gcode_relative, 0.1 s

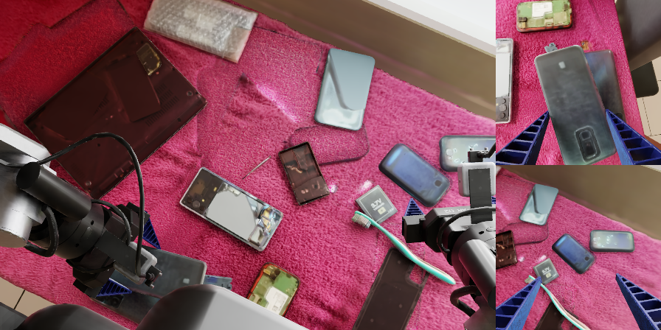R 427 -191 124, 54 31 -78, 50 -86 0, 103. L 149 174 56, -5 -54 -84, -99 12 -1, 76. Camera 136 -9 1121, 21 10 -97, 44 -90 0

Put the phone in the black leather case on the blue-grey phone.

T1 G91 G1 X0.0 Y0.0 Z0.0 A0.0 B0.0 C0.0 S103.4
T2 G91 G1 X-5.4 Y0.9 Z-8.1 A0.1 B0.4 C-1.1 S59.7
